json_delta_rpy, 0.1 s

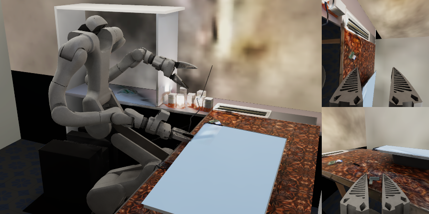R 526 -28 14, 90 28 -33, 29 -96 0, 53. L 445 247 258, 94 -1 -34, 34 2 94, 119. Camera 961 -1667 803, -32 88 -34, 94 34 0

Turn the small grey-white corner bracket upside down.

{"right": {"grip": 0.40}}
